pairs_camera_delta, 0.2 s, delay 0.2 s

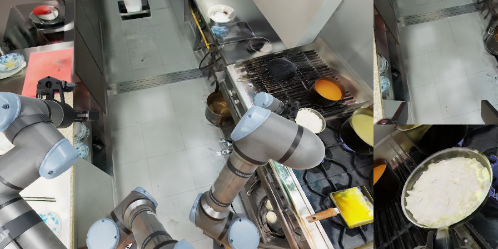R 575 -48 1041, 76 20 61, -25 97 -2, 23. L -359 -26 660, -1 0 100, 100 -2 1, 87. Camera 1006, 2 -46 -89

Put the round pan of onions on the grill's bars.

R: position x=-36 y=-113 z=+66 rotation rx=+0.1 ry=-3.5 rz=-6.2 grip=-22
